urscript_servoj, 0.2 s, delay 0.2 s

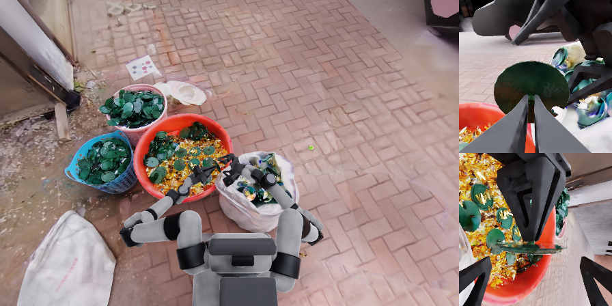R joints -3 36 -29 -127 -46 -16 -42, 439 49 642, 41 80 -43, 41 26 87, 89. L joints -14 64 -48 -104 40 -39 -24, 438 90 624, 48 -88 3, -87 -48 -11, 6. Camera -86 42 1755, 47 -3 -88, -5 -100 1
servoj([-0.0585, 0.6303, -0.5016, -2.2229, -0.8033, -0.2739, -0.7255]) # right
rq_move(3) # right
servoj([-0.2507, 1.1194, -0.8331, -1.8119, 0.7061, -0.6759, -0.4198]) # left
rq_move(238) # left

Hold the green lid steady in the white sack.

servoj([-0.2541, 1.1215, -0.8376, -1.8232, 0.6919, -0.6751, -0.3974]) # left
rq_move(246) # left
